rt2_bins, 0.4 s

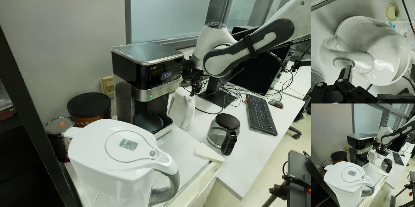R 720 -202 259, 24 -18 -95, 77 -55 31, 87. Camera 432 517 653, 46 -69 -55, -80 -59 7

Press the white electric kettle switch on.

0 130 126 121 128 128 128 1
